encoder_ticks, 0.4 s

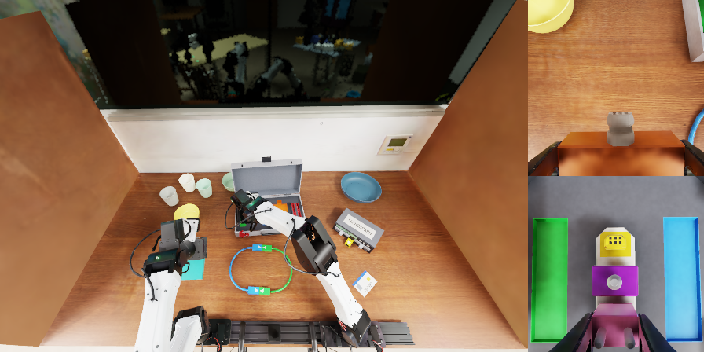R joints 44 132 109 -43 19 36, 423 90 64, 48 3 -88, 7 -100 0, 24. L joints 12 51 46 -50 6 9, 239 284 173, 57 1 -82, 2 -100 0, 64. Camera -75 20 878, 68 2 -74, 1 -100 -2
2549,3554,3285,1555,2259,2456,24,2187,2623,2568,1477,2118,2154,64

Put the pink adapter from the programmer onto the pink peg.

2550,3553,3282,1560,2260,2456,37,2187,2623,2568,1477,2118,2154,23
